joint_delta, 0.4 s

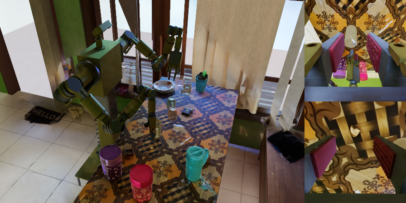R joints -48 91 -152 92 38 -111 42, 438 -178 108, 1 -1 -100, -47 88 -1, 51. L joints -145 -94 103 -103 -59 134 -152, 452 217 357, -1 -50 -86, 100 -1 0, 31. Camera 909 -1476 1345, -28 78 -56, 94 34 0

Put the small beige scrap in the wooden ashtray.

R446501503476445535463503 L500500500500500500500501
